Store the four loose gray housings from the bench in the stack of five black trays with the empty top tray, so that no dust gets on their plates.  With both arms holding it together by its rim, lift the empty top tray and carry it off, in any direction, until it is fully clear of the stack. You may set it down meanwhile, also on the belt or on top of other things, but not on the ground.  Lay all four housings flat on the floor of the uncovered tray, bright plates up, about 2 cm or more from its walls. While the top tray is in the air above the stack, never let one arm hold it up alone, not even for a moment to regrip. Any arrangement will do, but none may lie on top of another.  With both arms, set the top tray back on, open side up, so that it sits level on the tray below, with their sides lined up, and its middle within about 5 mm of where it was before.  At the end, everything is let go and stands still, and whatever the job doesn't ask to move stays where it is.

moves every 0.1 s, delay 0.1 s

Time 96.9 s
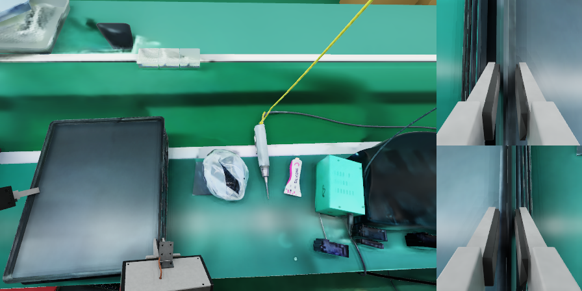C565 R470646255468577555594535505008e563643200 L388648285533583545591460508009e367646185

R500503497 L500504497e510503498
R500503497 L501504498
R500502498e503498506 L500503498
R500502498e503497507 L500503498
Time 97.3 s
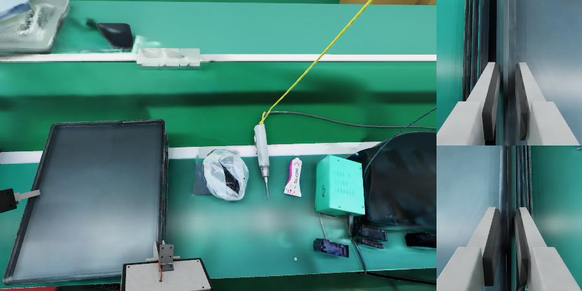C565 R470648254468577555594535505008e563643200 L388649284533583545591460508009e369646185

L499503498
R500501499 L499503498
R500501499 L500502498e509502500
R500502499 L500502498e510502500
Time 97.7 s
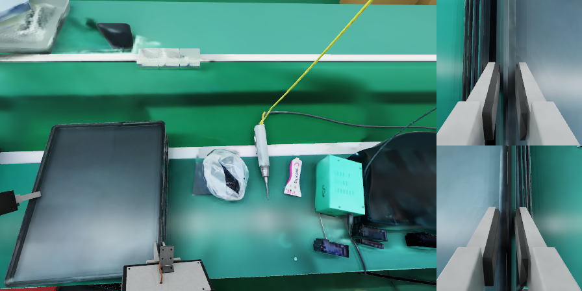C565 R470648253468577555594535505008e565643201 L388650283533583545591459508009e369647184

R499501499499500499492 L501502498
R500501499e501497505 L500502498
R500501499e504498505 L500502498500502500492
R499498500 L500500499
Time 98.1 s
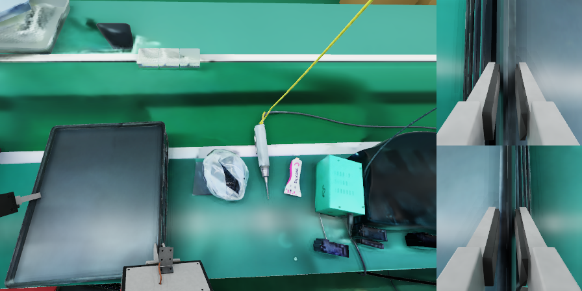C565 R470649253469578555594534505008e564643202 L388651282533583545591459508009e372648183

R499495501 L500498500e509499505
R499497501 L501498500e509500505
hold
hold
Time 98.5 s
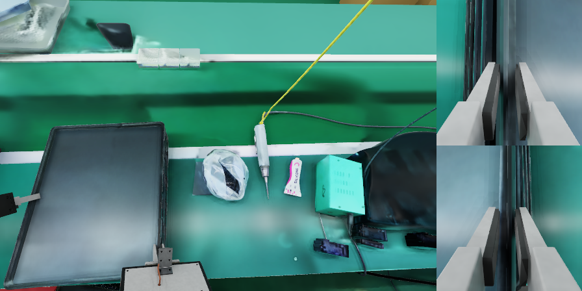C565 R470648252469578555594534505008e565642203 L388651282533583544591459508009e373648184

hold
R499504501503500501492 L498501501503501501492
R499509501506500500492 L497502503506501500492
R500510500503501500492 L498506501503501500492
R500508500 L500509499
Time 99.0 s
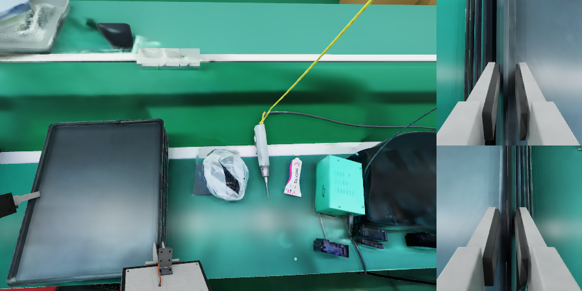C565 R470650253469575558594534506008e566643202 L388651283534581548591459506009e374649182

R500506501 L500507499e509502498
R501505500 L500505499e510502499
R500504499 L501503499
R500503498 L500502498
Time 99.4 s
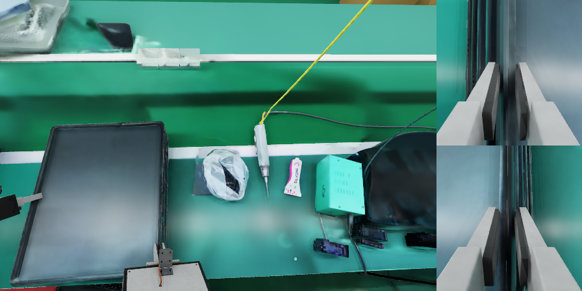C565 R469652253468575558594534507008e567644201 L388653283534581548591459506009e376649180

L500502499
hold
R500500500501500500527 L500500500501501501527
R500500500501500500527 L500500500501501501527
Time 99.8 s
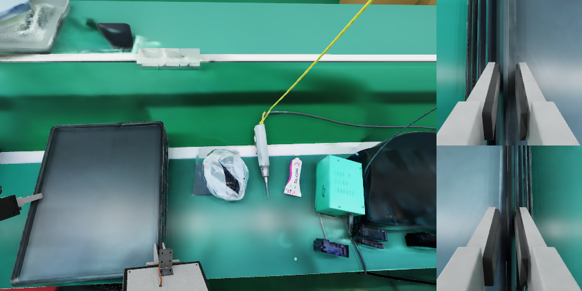C565 R469652253468574559594534507016e567644201 L388653283534581549591459505016e376650180

R500500500500500500510 L500501499500500500511
hold
hold
hold
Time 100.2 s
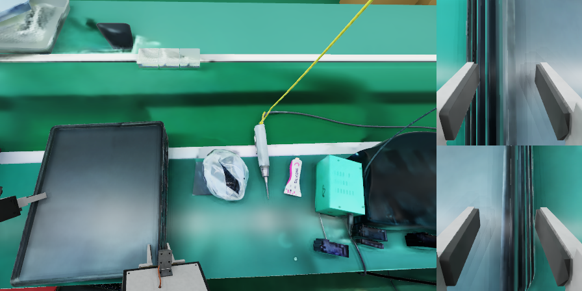C565 R469652253468574559594534508035e567644201 L388653283534581549591459505035e377649180

R501494500 L500494500
R501488500 L499489500
R501486500 L498487501e515496514
R501485501 L498486501
R500485501 L499485501
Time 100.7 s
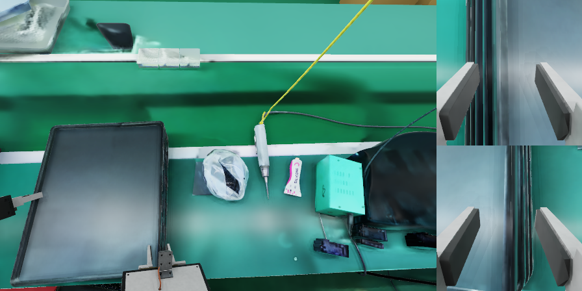C565 R470648252469574559594534507035e566643202 L387649282533581548591460504035e382648184

R500488501 L501488502e522493515
R500489500 L501488502e516493513
R500487500 L500487500
R499486500 L501485501
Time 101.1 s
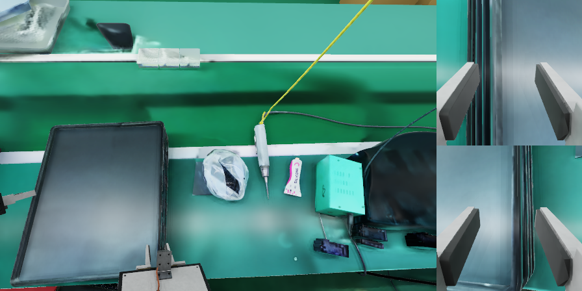C565 R470643252469574559594534507035e564641204 L387644283534581548591460504035e394645191

R499490500e499493511 L502489501e512492512
R500496500e502495508 L501495501e500498504
R501498502 Le493501500
Le492502499
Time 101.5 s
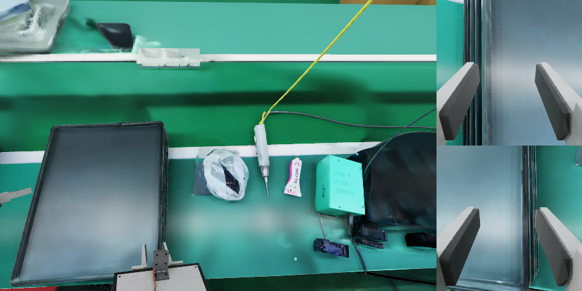C565 R470639253468574559594534508035e563639207 L387641283534580549591459504035e401642196

Le492502499
Le492502499
Le492502499
Le492502499
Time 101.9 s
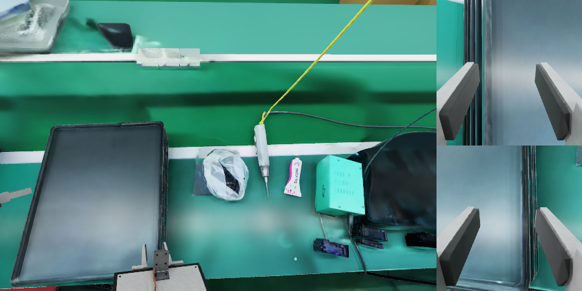C565 R470639253468574559594534508035e563639207 L387641283534580549591459504035e401642196

Le491502499
Le492502499
Le492502499
Le491502499
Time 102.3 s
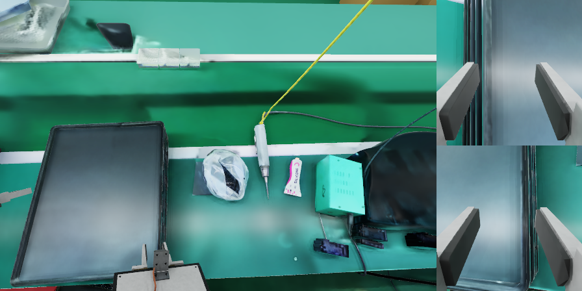C565 R470639253468574559594534508035e563639207 L387641283534580549591459504035e401642196

Le491502499
Le492502499
Le492502499
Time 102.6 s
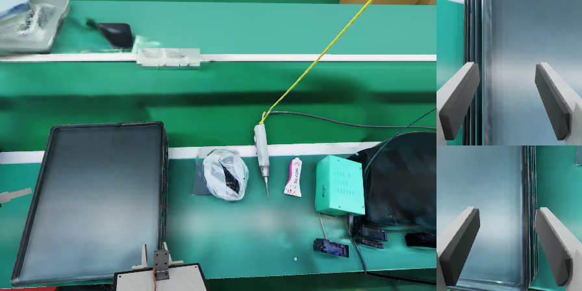C565 R470639253468574559594534508035e563639207 L387641283534580549591459504035e401642196

done
